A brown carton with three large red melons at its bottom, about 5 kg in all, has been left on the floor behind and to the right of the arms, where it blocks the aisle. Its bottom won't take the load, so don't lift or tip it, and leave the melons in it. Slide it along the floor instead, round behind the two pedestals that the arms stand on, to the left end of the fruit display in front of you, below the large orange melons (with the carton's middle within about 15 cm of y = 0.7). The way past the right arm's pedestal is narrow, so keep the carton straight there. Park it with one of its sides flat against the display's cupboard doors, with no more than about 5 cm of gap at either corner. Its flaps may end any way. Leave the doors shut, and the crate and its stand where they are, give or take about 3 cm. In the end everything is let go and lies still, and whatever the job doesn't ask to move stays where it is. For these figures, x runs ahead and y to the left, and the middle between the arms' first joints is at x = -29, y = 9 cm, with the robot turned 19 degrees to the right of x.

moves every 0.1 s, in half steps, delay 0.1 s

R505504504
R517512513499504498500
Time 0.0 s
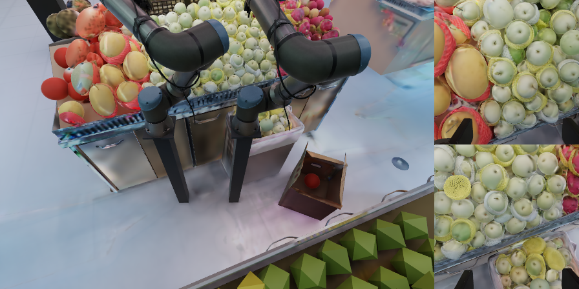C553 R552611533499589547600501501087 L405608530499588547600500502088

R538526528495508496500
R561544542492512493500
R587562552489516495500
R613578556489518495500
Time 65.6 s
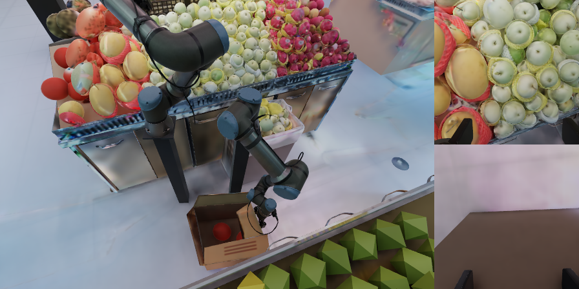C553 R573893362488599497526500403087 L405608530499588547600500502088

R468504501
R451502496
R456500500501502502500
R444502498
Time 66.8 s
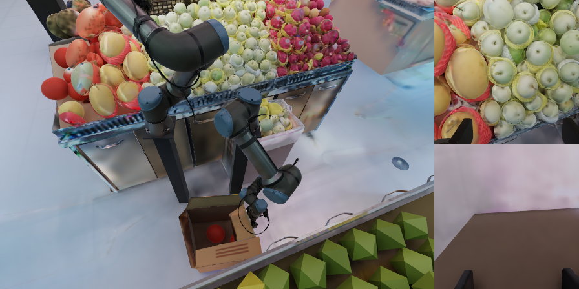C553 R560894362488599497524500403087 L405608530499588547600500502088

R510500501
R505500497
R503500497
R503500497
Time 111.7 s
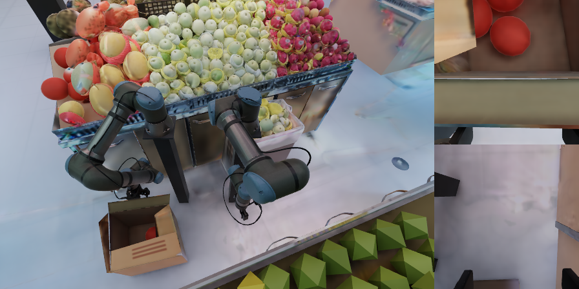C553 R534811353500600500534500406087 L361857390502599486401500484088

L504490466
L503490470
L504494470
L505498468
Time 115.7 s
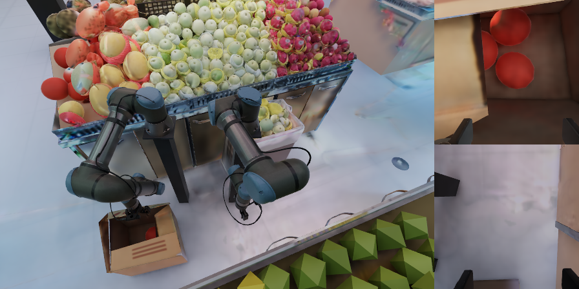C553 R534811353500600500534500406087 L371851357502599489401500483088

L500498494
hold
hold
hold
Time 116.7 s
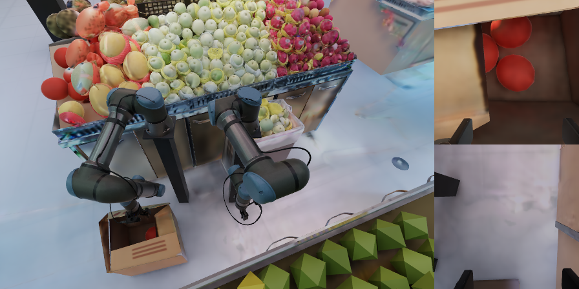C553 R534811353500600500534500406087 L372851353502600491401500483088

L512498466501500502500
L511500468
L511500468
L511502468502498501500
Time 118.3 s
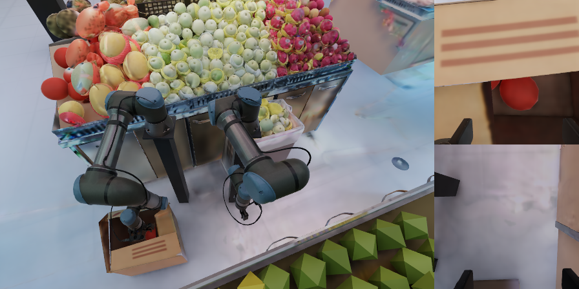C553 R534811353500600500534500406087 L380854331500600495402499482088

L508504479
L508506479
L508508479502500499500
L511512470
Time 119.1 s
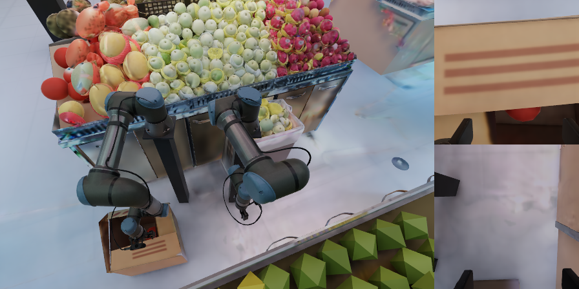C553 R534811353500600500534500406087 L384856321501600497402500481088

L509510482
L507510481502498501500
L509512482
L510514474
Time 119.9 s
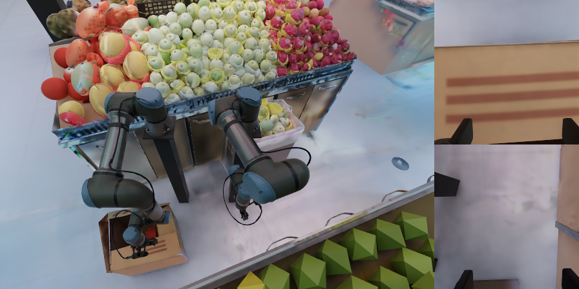C553 R534811353500600500534500406087 L388860312500600498402500481088

L507512481
L509512482502500501500
L508514479
L512516474504500501500
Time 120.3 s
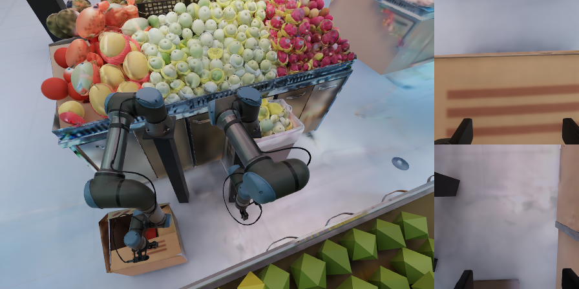C553 R534811353500600500534500406087 L389862308500600499402500480088

L510516474
L512516474
L512518474
L511518476502498501500
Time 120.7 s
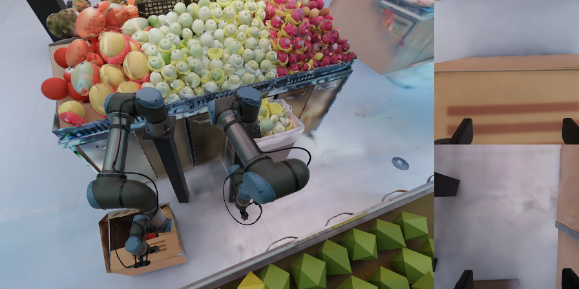C553 R534811353500600500534500406087 L391865302499600500402499480088

L508514479
L508514479
L510514480
L511518476
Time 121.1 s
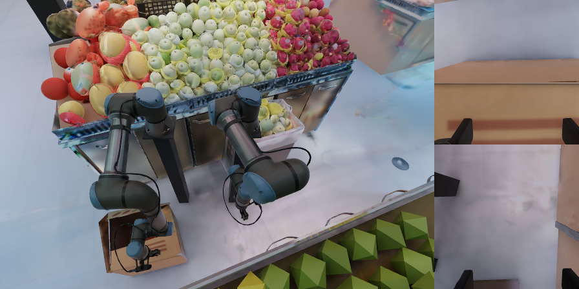C553 R534811353500600500534500406087 L393867298499600501402499480088

L511518476502500501500
L512518474
L511518476504500501500
L511518476
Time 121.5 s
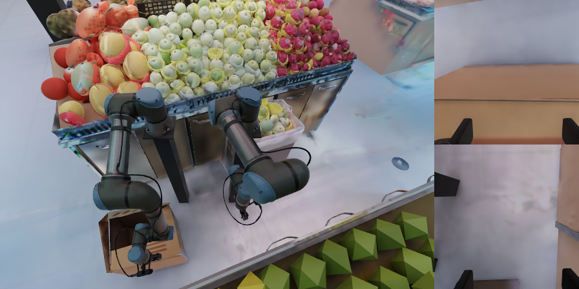C553 R534811353500600500534500406087 L395870293499600501402499480088

L508516479
L507514481
L507514483
L509514484502498499500
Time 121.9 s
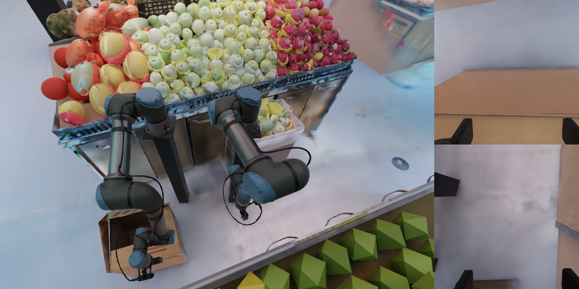C553 R534811353500600500534500406087 L396872289499600502402499480088

L508512486
L508510488
L505510489
L505510491
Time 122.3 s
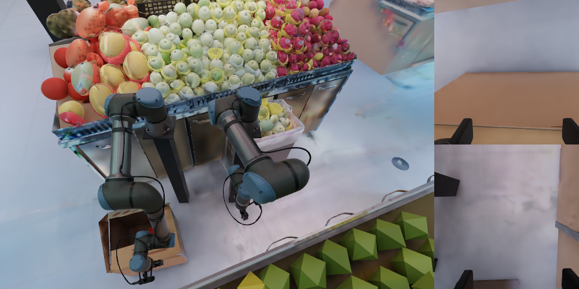C553 R534811353500600500534500406087 L398874286499600503402500479088

L504510493
L504510493
L504508495
L504508495
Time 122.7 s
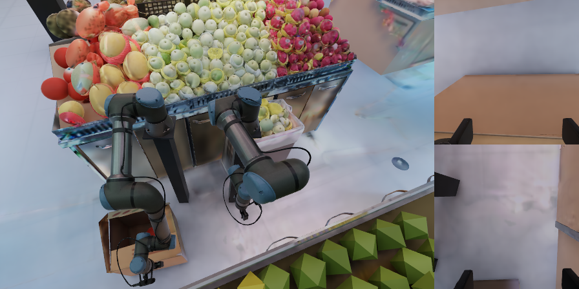C553 R534811353500600500534500406087 L398875284499600503402500479088

L505506497
L504506495
L503506497
L503506497
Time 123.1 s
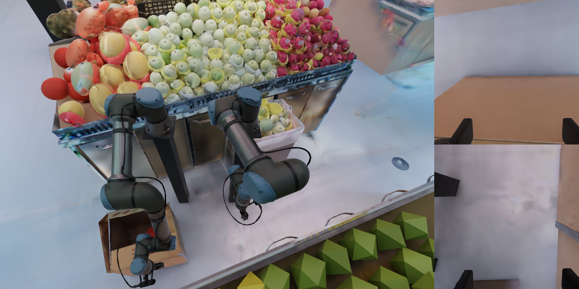C553 R534811353500600500534500406087 L399876282499600503402500479088

L502506499502500501500
L502506499
L502506499
L502506499
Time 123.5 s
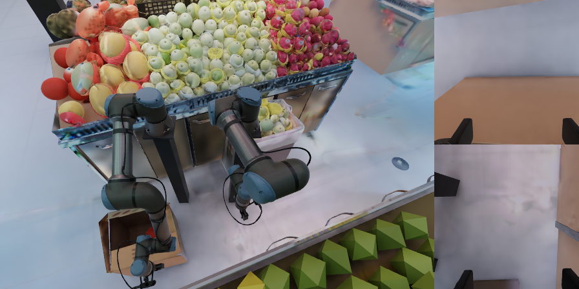C553 R534811353500600500534500406087 L399876282499600504402500479088

L502504499
L502504499
L502504499
L502506499
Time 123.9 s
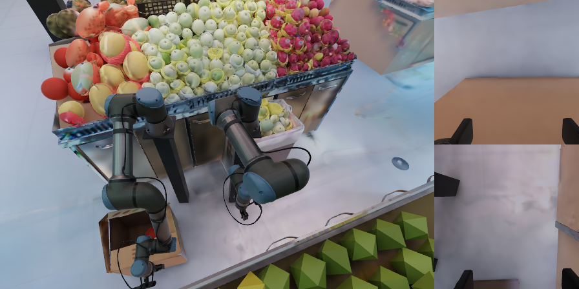C553 R534811353500600500534500406087 L399877281499600504402500479088

L501506498
L502506499
hold
L501504502
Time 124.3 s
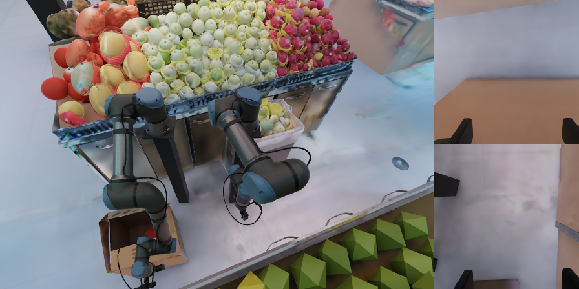C553 R534811353500600500534500406087 L400877280499600504402500479088

L499502504
L499502504
hold
hold
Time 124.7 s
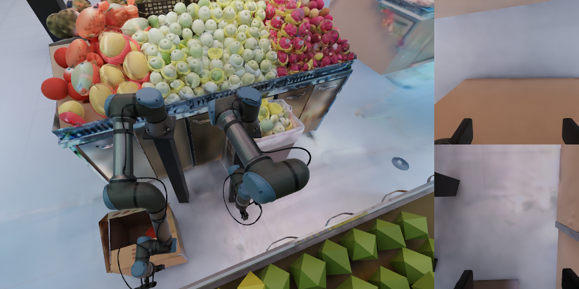C553 R534811353500600500534500406087 L400877280499600504402500479088

hold
L499512502
L498540508
L497572518498500499500
L494590527
L494584534496498499500
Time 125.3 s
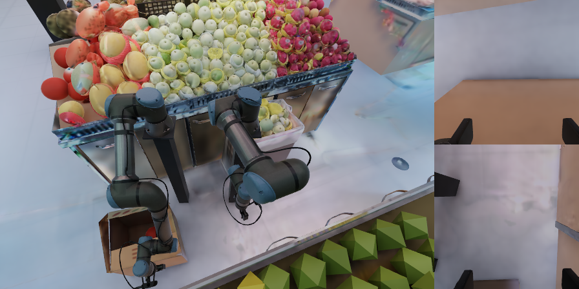C553 R534811353500600500534500406087 L399886282499600503402500479088

L497560526
L498528514
L499506502
hold
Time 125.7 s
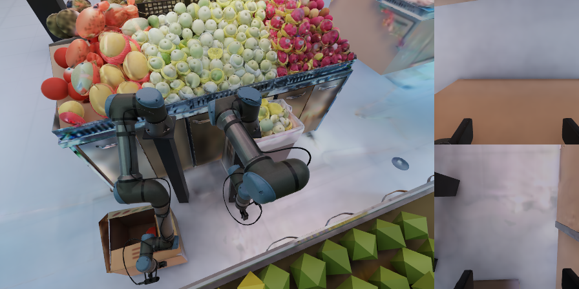C553 R534811353500600500534500406087 L399895286499600502402500478088

hold
L502496494
L502496494
L501498496
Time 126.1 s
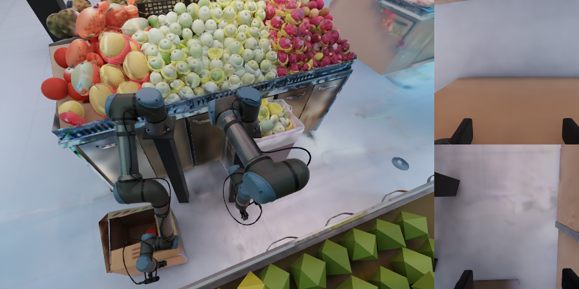C553 R534811353500600500534500406087 L399895287499600502402500478088

hold
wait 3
L498500506500502500500
L498500514
L497502518
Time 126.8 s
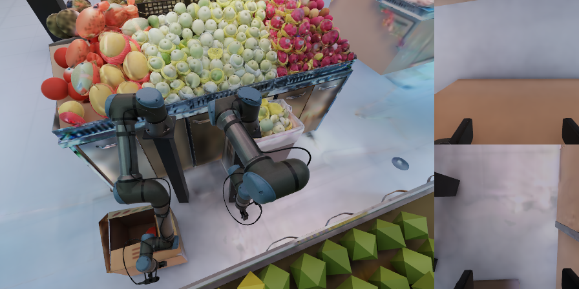C553 R534811353500600500534500406087 L399895287499600502402500478088

L496498513
L494500513
L496500515
L493502517
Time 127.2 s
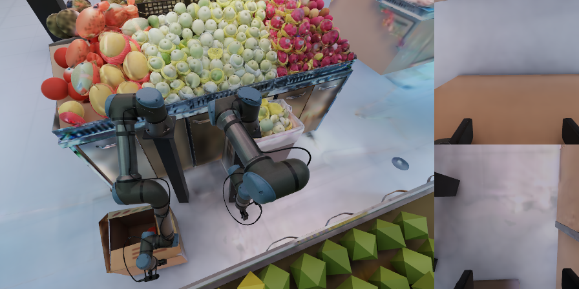C553 R534811353500600500534500406087 L398895290500600502402500479088

L491500523
L489504532
L486506540504498501500
L487508544506498502500
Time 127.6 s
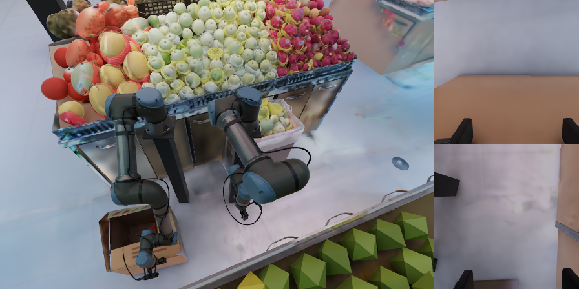C553 R534811353500600500534500406087 L397894291500600500402500478088

L485508552508498502500
L480508563508496502500
L500500500500500500500
L500500500500500500500
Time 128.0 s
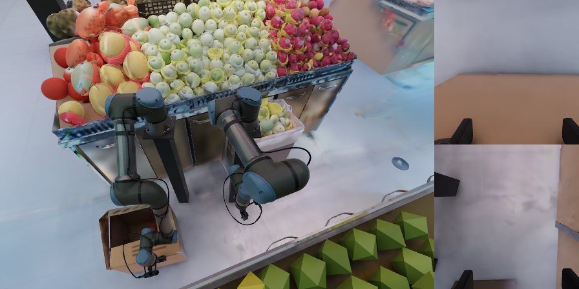C553 R534811353500600500534500406087 L396895295499600502403500477088

L511504476
L505502483
L503504497
L499502504
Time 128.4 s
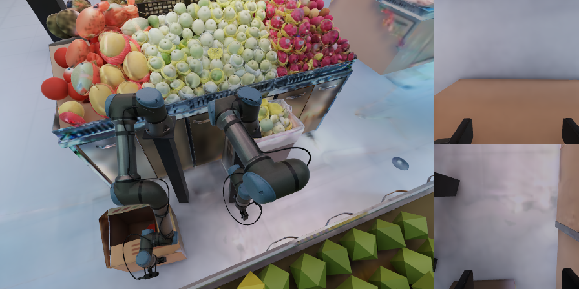C553 R534811353500600500534500406087 L397894292500600501403500477088

L499502504
L499502504
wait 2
L498510506510502503500
L499520510520504504500
L499516512518504503500
L498508514508502502500
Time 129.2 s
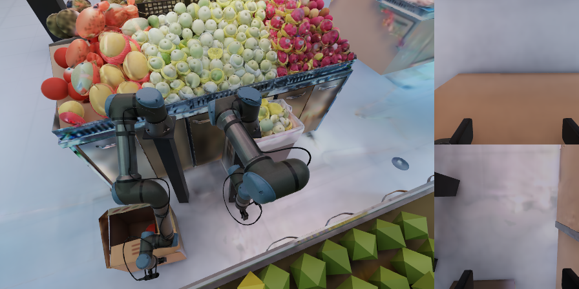C553 R534811353500600500534500406087 L397897293498600508402500479088

L497500516
L497494512500500500500
L497492512
L495494511502498501500
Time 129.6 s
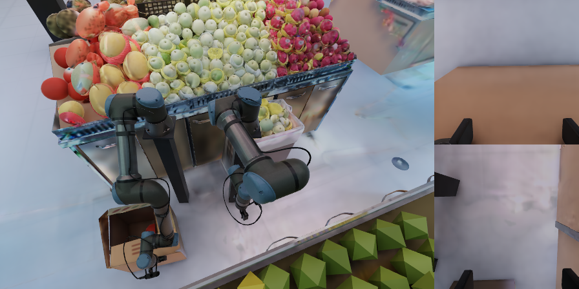C553 R534811353500600500534500406087 L397897297498599511402500479088

L494498513
L493502519
L491502523504498501500
L490502526
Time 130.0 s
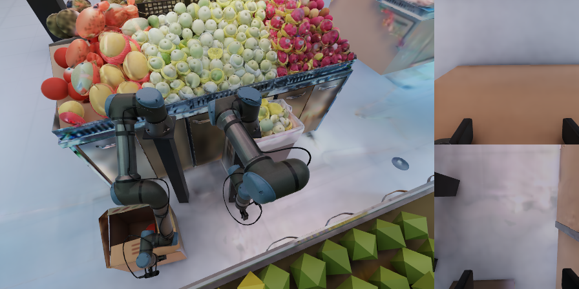C553 R534811353500600500534500406087 L396896297498599510402500479088

L490502528
L492502529504498501500
L492502529
L492502529
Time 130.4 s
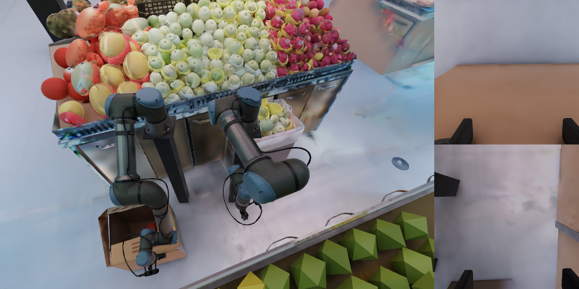C553 R534811353500600500534500406087 L395896300497599511403500477088

L490500528506500502500
L490500526
L490498526
L490500526504498501500
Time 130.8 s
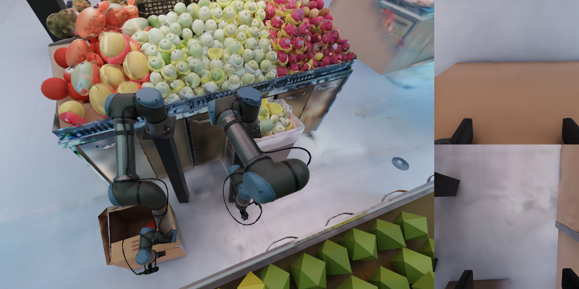C553 R534811353500600500534500406087 L394895303497599513403500477088

L491500533
L489498532
L491500524
L490502526504498501500
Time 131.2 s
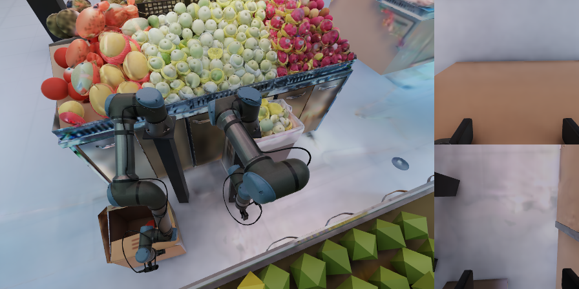C553 R534811353500600500534500406087 L393895306497599513403500476088

L490502528
L492500527
L492500529506500502500
L488498542506500502500
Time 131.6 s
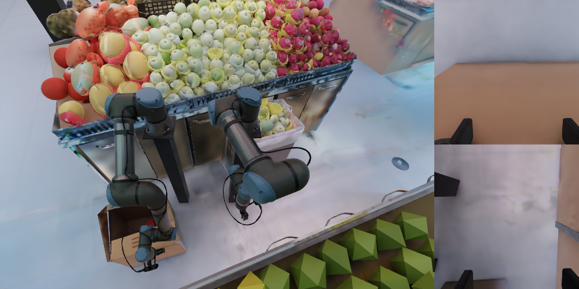C553 R534811353500600500534500406087 L392895307496599514403500475088

L487494538
L485498552508498502500
L483492539506498502500
L482498547508498502500
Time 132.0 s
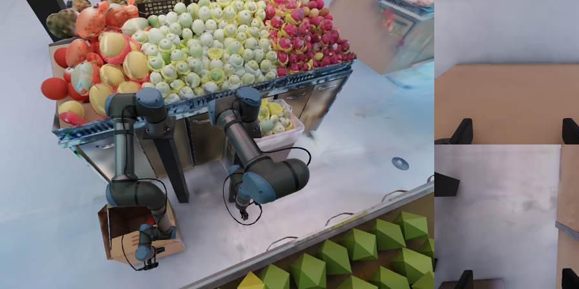C553 R534811353500600500534500406087 L392894310496599515403500475088

L481492543506498502500
L488500528
L481492536505498504500
L489500524
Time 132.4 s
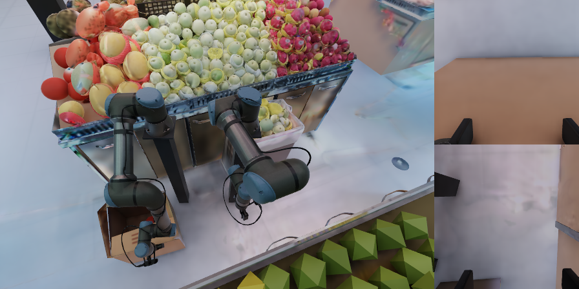C553 R534811353500600500534500406087 L390894315496598517403500474088

L490500526
L492500529504498501500
L492500529
L492500529
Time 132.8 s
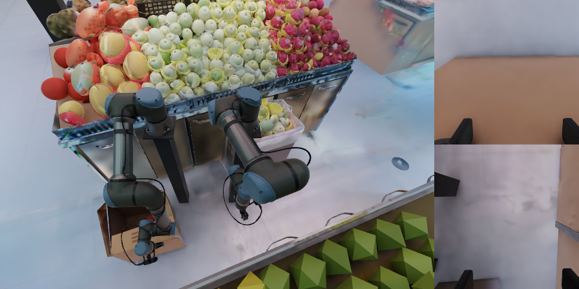C553 R534811353500600500534500406087 L389893317495598517404500474088

L491502531506498502500
L490500528
L489504537506498502500
L488500526
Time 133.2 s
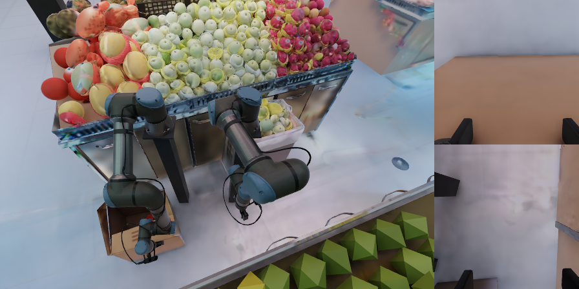C553 R534811353500600500534500406087 L389893319495598518404500473088

L492502521
L494500521
L494500521504500501500
L494500521
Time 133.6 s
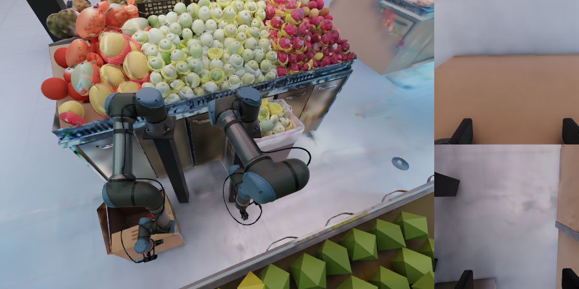C553 R534811353500600500534500406087 L388893321494598519404500472088

L495500517
L495500517
L495502517504500501500
L495502517
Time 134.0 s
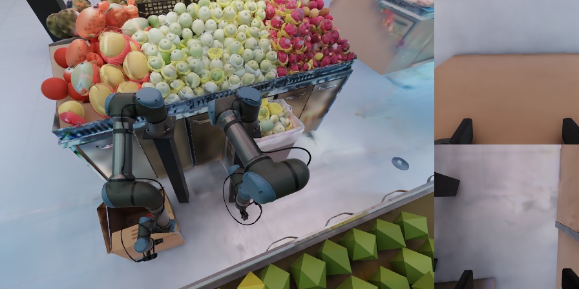C553 R534811353500600500534500406087 L387892323494598519404500472088

L495502517
L495500517
L495500517
L495500517
